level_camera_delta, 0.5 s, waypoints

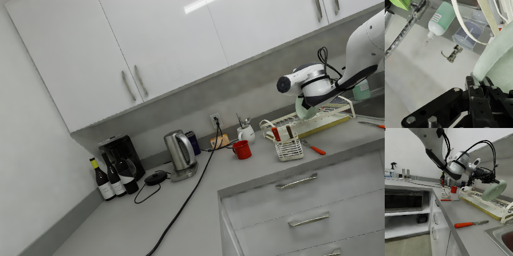R 631 200 1021, 74 31 60, -66 53 53, 4. Camera 414, -6 15 99, 93 37 0

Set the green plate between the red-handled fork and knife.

R529428486502503507496
